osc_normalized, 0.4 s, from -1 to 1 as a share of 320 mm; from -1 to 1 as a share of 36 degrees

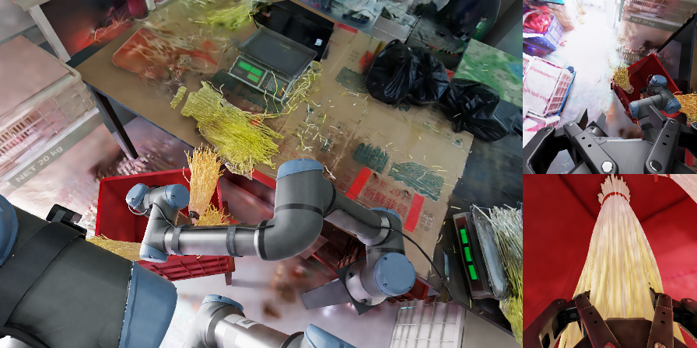R 382 177 -15, -46 -42 -79, 68 -74 0, 71. L 271 397 586, 25 25 -94, 73 -69 1, 88. Camera 80 176 1060, 39 -27 -88, -41 -91 9

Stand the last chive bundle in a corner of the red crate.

[-0.014, -0.016, -0.003, 0.032, -0.028, -0.001, -1.00, 0.000, 0.000, 0.000, 0.000, 0.000, 0.000, -1.00]
